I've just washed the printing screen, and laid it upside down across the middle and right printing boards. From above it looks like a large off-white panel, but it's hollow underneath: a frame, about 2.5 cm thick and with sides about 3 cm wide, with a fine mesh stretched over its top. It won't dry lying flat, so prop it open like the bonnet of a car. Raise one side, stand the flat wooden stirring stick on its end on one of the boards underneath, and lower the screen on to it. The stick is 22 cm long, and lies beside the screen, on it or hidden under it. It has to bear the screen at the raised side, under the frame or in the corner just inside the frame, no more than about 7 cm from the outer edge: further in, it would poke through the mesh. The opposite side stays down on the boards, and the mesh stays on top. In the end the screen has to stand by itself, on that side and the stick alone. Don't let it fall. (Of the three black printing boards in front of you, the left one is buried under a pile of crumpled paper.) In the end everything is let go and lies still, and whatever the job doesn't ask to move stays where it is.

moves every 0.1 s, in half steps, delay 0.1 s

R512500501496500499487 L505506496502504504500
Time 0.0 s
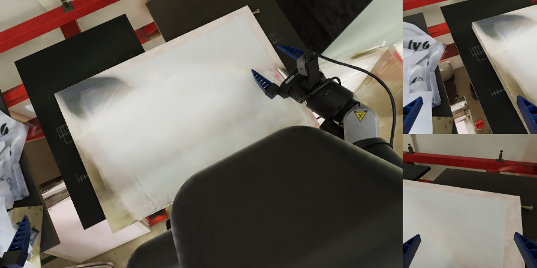C580 R546665335433528569572500569102e596648220 L396637228490559580599499513103e447630140

R524498505492500497487 L509510494502506507500
R531496506494502495493e556472512 L513512492504506505500e529486482
R530498507494502495500e562466511 L515512494502508507500e532476474
R529504502491498496500 L514518488501508506500
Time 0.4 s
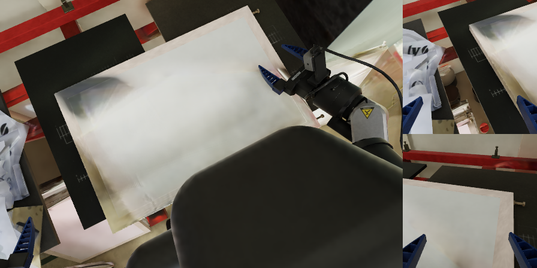C580 R550664336435532569573502569090e602645222 L397638227491557582600504508103e451630139

R529500504491500496500 L513516492502508507500
R529500504491502496500 L510514493504506505500e528482483
R528498503492500497487 L512512494504506505493e526474479
R529498504492500497487 L512518487501506506493
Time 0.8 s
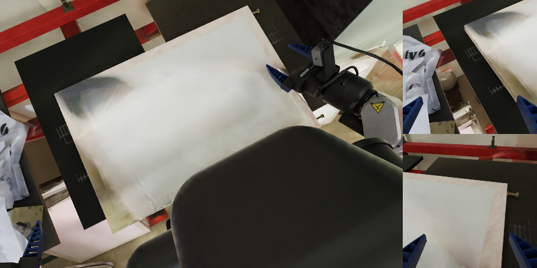C580 R556664337435538566573504569088e609641224 L400641226493554584599510502101e456628137

R532500507491502496492 L513516490502506507495
R531498506491502496500 L512514491504506505500e522492491
R532498504492500494500 L513512492504508505500e520486490
R534498505491500496500 L513516490501508506500
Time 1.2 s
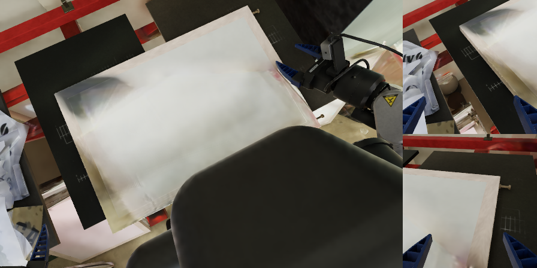C580 R561664338437544564573507568078e613638227 L402644224494552585599516497096e461627135

R531500506492502497500 L510514493504506505500
R528500506494502495493 L510512493504506505500
R529498504492502497493 L512512494504506505500e518490493
R531498506492502497500 L513512492504508505500e517484490
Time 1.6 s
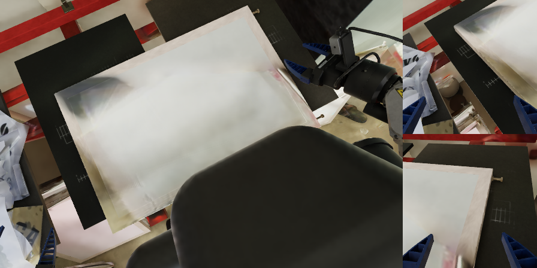C580 R567663339438549562574508567073e617635230 L405646223496550586598521492096e464627135

R532500507491502496500 L513516490502508507500
R531498506491502496500 L512514491502506507500
R531496506491502496500 L513514492504506505500
R529498504492500497500 L510512493504506505500e512490494
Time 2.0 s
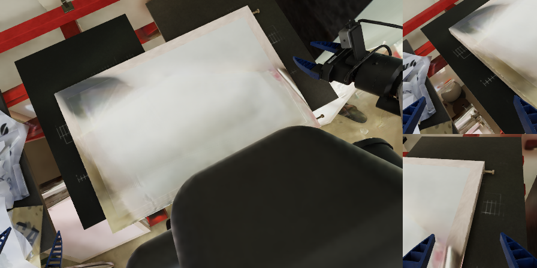C580 R573663340440554559575511565071e621632233 L407649221498549587596526487096e467626134

R529498504492500497500 L510512493504506505493e512484491
R531498506492502497500 L513516490502508507493
R531498506491502496500 L513514492502508507500
R531498506491502496500 L512512494504506505500
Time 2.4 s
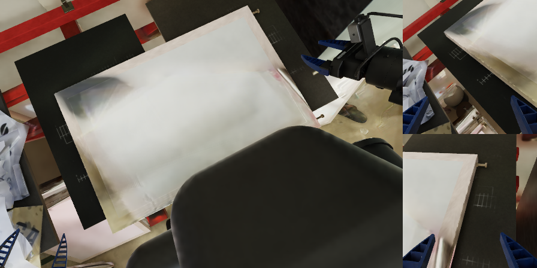C580 R579663341442559556575513564071e624628236 L410651219501547588593532482089e469626134

R531498506494502495500 L513512492505508506500e509490494
R531498506492502497500 L512514491505508506500e508484493
R529498504492502497500 L510516490501506506500
R531498506492502497500 L513514492502506507500
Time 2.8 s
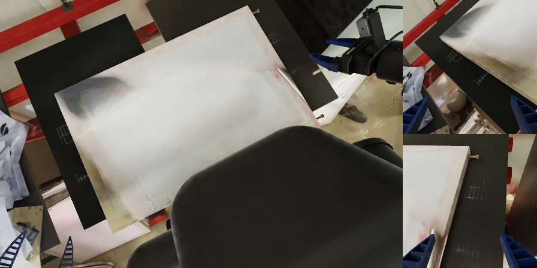C580 R584662342444563554576514563071e627625240 L412654218503544590590538478089e471625134

R529498504491502496500 L517516490504510508500
R531498506491502496500 L516518489504510508500e505492496
R531496506491502496500 L516518489506510509500e505484494
R531498506492502497500 L517520488503510510500
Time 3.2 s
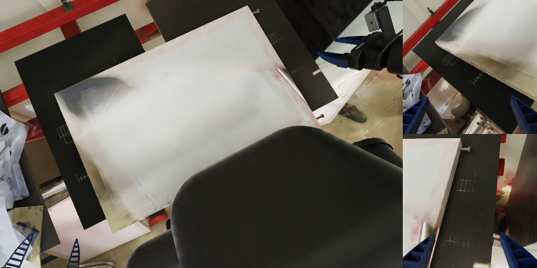C580 R590662343446568550577516561071e629621243 L415657216507542591585545473089e473626134

R522496504495502496500 L518520489503510510493
R516498505e510476507 L518520489506510509493
R513498502497502498500e511476506 L518520489506512509500e499488494
R516502499494502498500 L518520489504512511500e496478489
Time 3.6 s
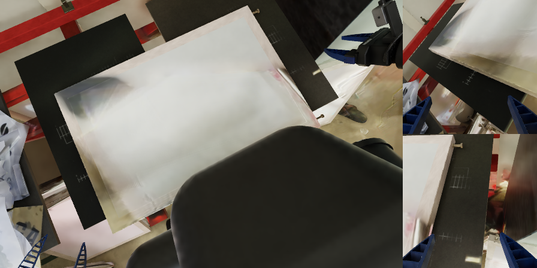C580 R594661344448570549578516560071e631617245 L419661214511539591579553468083e474626134

R510502500 L514518488501508506500
R506500502 L516516489502508507500
L518518489504510511500
L518520489506510509500e493484492
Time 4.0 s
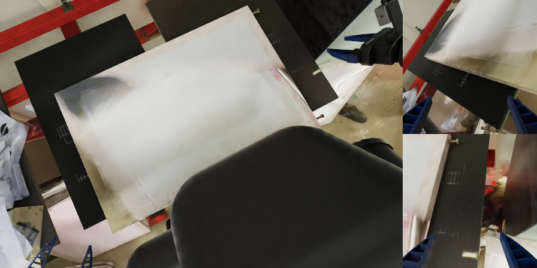C580 R596662344449572547579517559071e632615246 L422664211515538591572559464083e474624133

Re504486501 L518520489506512509500e487474488
Re504486501 L517518488501510506500
R504504498 L516516489502508507492
L516518489504510511492
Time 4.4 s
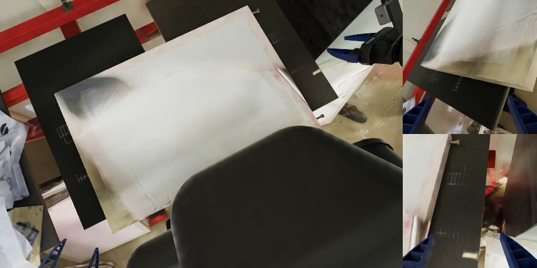C580 R596661344449572547579517559071e632614246 L425667209519536591565565460081e472621132

L518522489504512511500e486484492
L518520489504512511500e480476490
L517518488502508507500
L516516489504508505500
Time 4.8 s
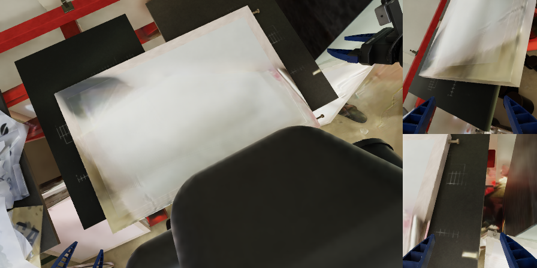C580 R596662344449572547579517559071e632614246 L429671207523535591555572458075e471620131

L517518490506510509500e484488495
L518520489504512511500e480482493
L522522484501512508500
L516516489502510507500
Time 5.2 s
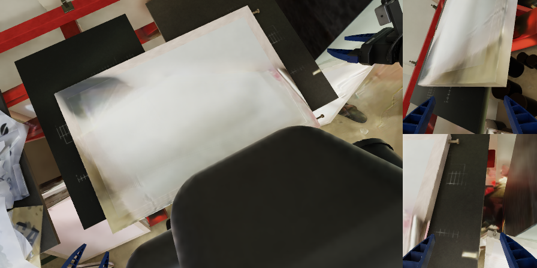C580 R596662344449572547579517559071e632614246 L432675205528534590546577456075e468618131

L515516494506508509493
L516520495509508512493e484492498
L519522494510508513500e481488496
L519520492506508509500
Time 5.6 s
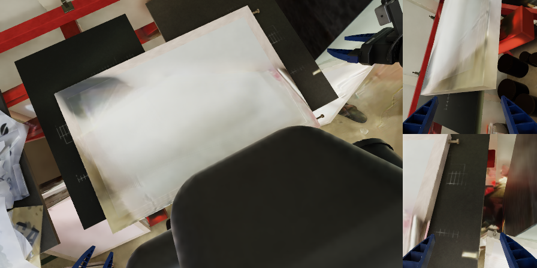C580 R596662344449572547579517559071e632614246 L435678203531532590536583458069e467619131

L518518499512506511500
L518518506516504515500
L517518508515502514500e495510504
L513514510516500512500e490504503
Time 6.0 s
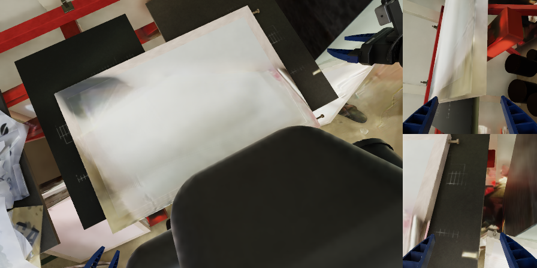C580 R596662344449572547579517559071e632614246 L439682203531527591526590465069e467622132

L514516508514500511500
L512514511517498510500
L510510510516498509500
L508508509512498507500e488506503
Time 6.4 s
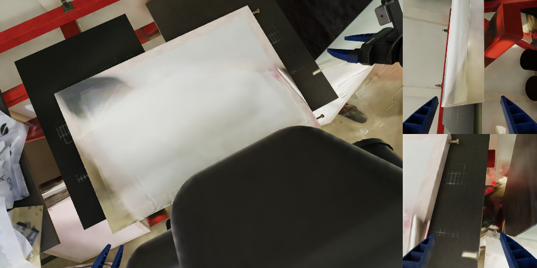C580 R596662344449572547579517559071e632614246 L441684205529519594517595475069e467625134

L506508509511498508500e482500501
L508512506508500506500
L508508506509500504500
L507506508511500506500
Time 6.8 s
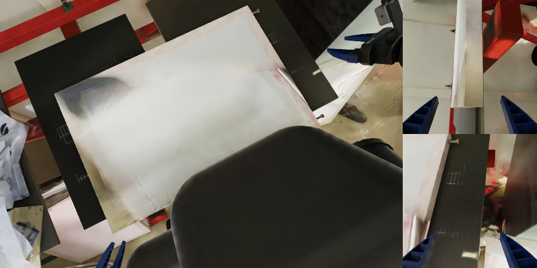C580 R596662344449572547579517559071e632614246 L442686206527513595512598483069e465627135

L507506508508498506500e488506503
L505506506506498505500e484498501
L507506500504500501500
L505506504506500502500
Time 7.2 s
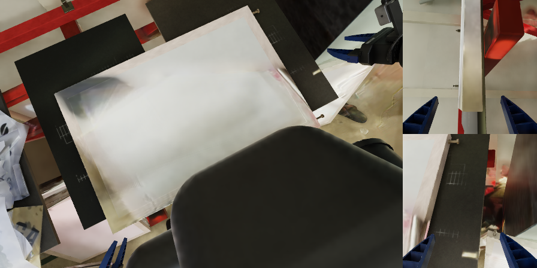C580 R596662344449572547579517559071e632614246 L443687208526509596508599489069e464629136

L504504505506500505500
L504504505506500505500
L505504504506500505500
L506506505506500505500
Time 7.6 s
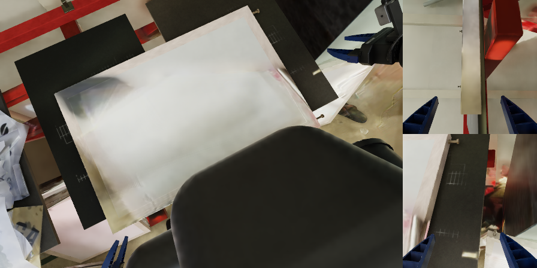C580 R596662344449572547579517559071e632614246 L444688208525505597505600493069e464631137

L505506506505500504500
L504504505
L503502502506500502500
L503504502508500503500
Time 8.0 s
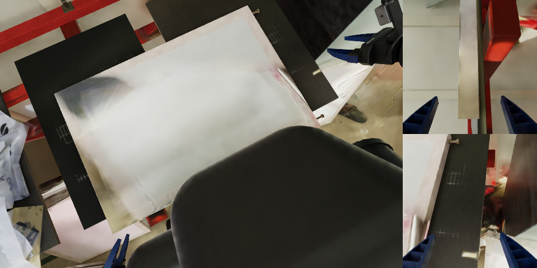C580 R596662344449572547579517559071e632614246 L445688209525502597502600497069e462633138

L508506503504502501500
L506504502
hold
hold
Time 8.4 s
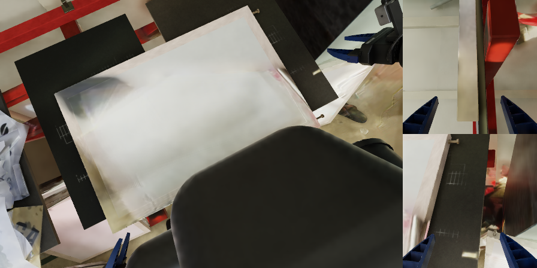C580 R596662344449572547579517559071e632614246 L445689210525500597500600500069e458632139

hold
hold
L503498512500500500492
L505498524500500500492
L508498529500500500495
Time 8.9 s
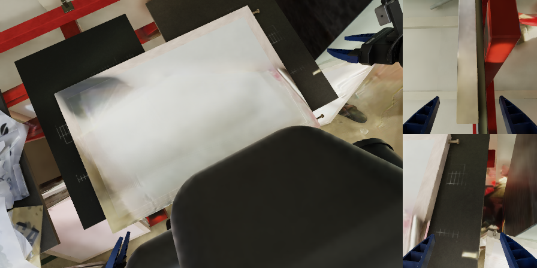C580 R596662344449572547579517559071e632614246 L445689211525500597500600500063e458632139

L510500527e533514502
L508500519e536516505
L502496521500498503494
L505498526502498501494
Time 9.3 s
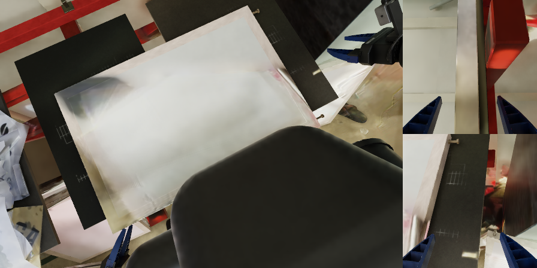C580 R596662344449572547579517559071e632614246 L447689216525500597500600500060e462634139

L508498529
L506498519
L505498516e521510506
L507500520e524512508
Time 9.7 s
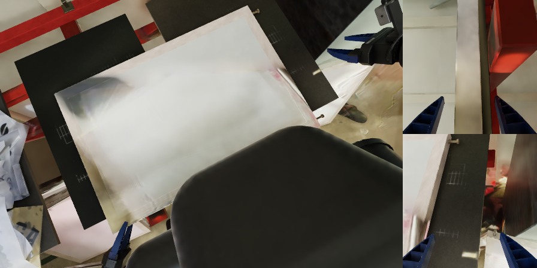C580 R596662344449572547579517559071e632614246 L448689221525500597500600500055e464635140

L501498516500500500492
L499500504500500500492
L500500500499500502484
L500500500499500502484
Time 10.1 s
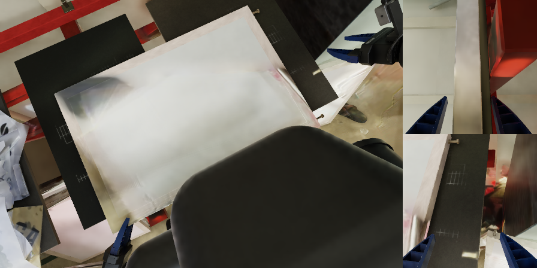C580 R596662344449572547579517559071e632614246 L449689223525500597500600500046e466636141

L500500500500500500484
L500502500500500500484
L500500500500500500484
L500500500500500500484
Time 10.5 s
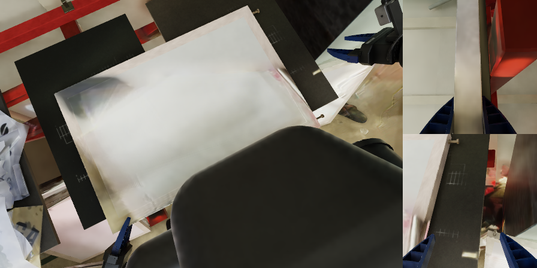C580 R596662344449572547579517559071e632614246 L449689223525500597500600500027e466636141

L500500500500500500492
L500500500500500500492
L500490500497500498492
L499478502494500498490
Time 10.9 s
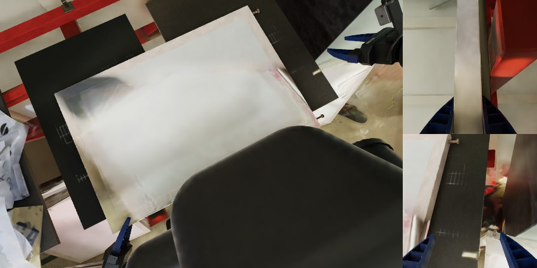C580 R596662344449572547579517559071e632614246 L449688223525500597500600500027e466635140

L499468502494500498490
L499466502495500496490
L500466500495500496490e516476485
L500476500e514484491
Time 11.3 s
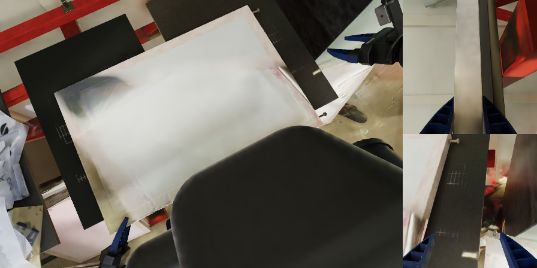C580 R596662344449572547579517559071e632614246 L449683224525504597503600495027e468630136

L499476502497500500490
L498470503494500498490
L498466503495500496490
L499468502495500496490
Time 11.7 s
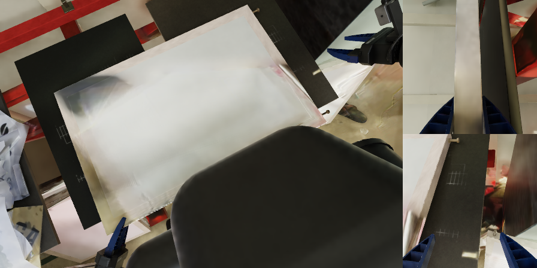C580 R596662344449572547579517559071e632614246 L448678224525508597505599491027e469625134

L498468503495500496490
L498468503495500496490
L498466503495500496490
L499472502495500496490
